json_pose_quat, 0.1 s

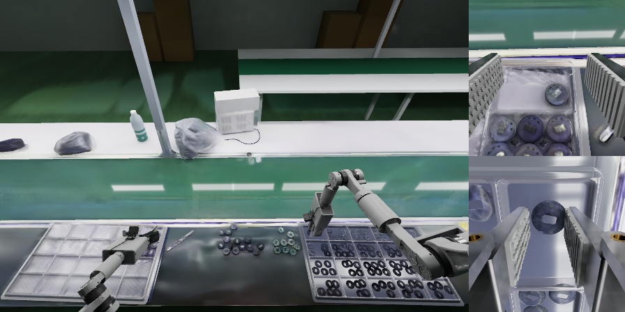R 529 -310 24, 1 -1 -100, 100 -1 1, 26. L 490 340 99, 79 -2 -61, -2 -100 0, 59. Base. Camera 59 1 875, 74 1 -68, 1 -100 0
{"right": {"position": [0.529, -0.310, 0.024], "rotation": [0.004, 0.711, 0.703, -0.001], "gripper": 0.026}, "left": {"position": [0.490, 0.340, 0.099], "rotation": [0.006, 0.899, -0.007, 0.439], "gripper": 0.059}, "base": [0.000, 0.000, 0.000]}

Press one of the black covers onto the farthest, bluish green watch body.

{"right": {"position": [0.528, -0.310, 0.020], "rotation": [0.002, 0.711, 0.703, 0.000], "gripper": 0.033}, "left": {"rotation": [0.006, 0.898, -0.008, 0.439], "gripper": 0.062}}
